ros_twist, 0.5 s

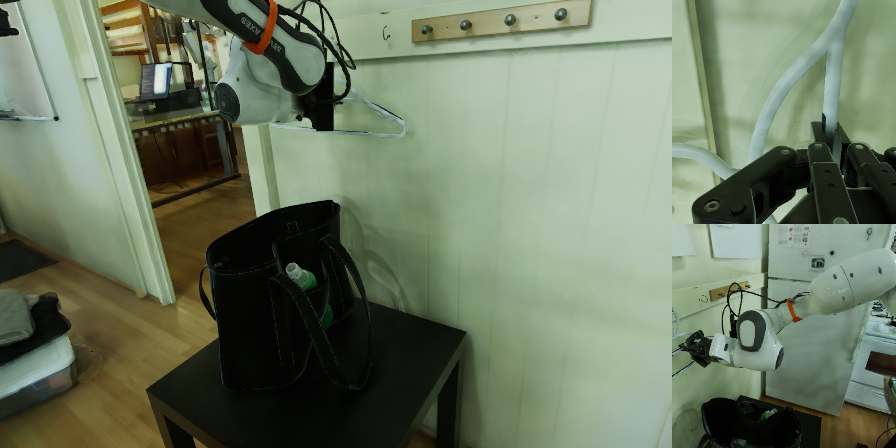R 914 170 98, 99 1 -11, -11 3 -99, 10. Camera 84 -424 197, 74 56 -38, 58 -81 -8

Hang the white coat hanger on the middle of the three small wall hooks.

twist: {linear: {x: -0.001, y: 0.000, z: 0.000}, angular: {x: 0.00, y: 0.00, z: 0.00}}
gripper: {position: 0.000}
